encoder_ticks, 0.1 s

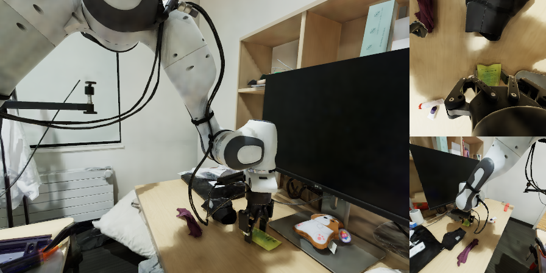R joints -1 41 -1 -106 1 148 75, 633 -22 6, 1 0 -100, 97 23 1, 68. Camera 241 -441 387, 45 88 -15, 89 -45 2
2040,2515,2035,836,2060,3736,2903,68

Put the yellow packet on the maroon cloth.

2041,2503,2034,824,2059,3732,2904,50
